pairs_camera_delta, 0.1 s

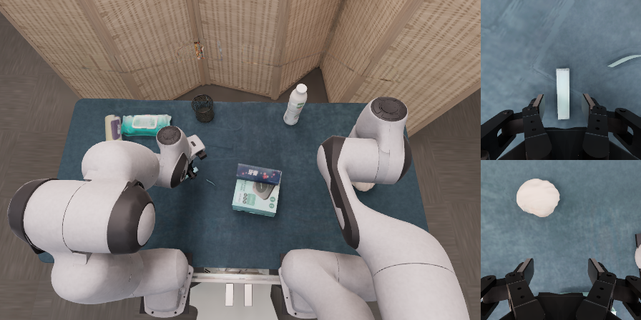R 343 15 864, 13 37 92, -18 92 -34, 66. L -209 41 1107, -1 34 94, 59 76 -27, 46. Camera 1103, 1 -35 -94

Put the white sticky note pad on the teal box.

R: position x=+0 y=+0 z=+0 | L: position x=-1 y=+3 z=+17 rotation rx=-0.3 ry=+0.1 rz=-0.8 grip=+1
